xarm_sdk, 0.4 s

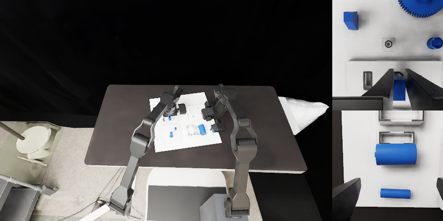R 416 -181 91, -4 23 -97, 98 18 0, 77. L 500 48 47, 28 5 -96, 17 -99 0, 9. Camera -95 24 945, 57 4 -82, 3 -100 -3
right.set_servo_cartesian([416.3, -180.7, 91.5, -179.9, -13.8, 100.4])
right.set_gripper_position(766)
left.set_servo_cartesian([500.3, 47.5, 47.0, -179.8, -16.5, 9.7])
left.set_gripper_position(92)

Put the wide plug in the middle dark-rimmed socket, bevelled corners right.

right.set_gripper_position(769)
left.set_servo_cartesian([500.6, 47.3, 42.0, -179.6, -16.7, 10.0])
left.set_gripper_position(54)
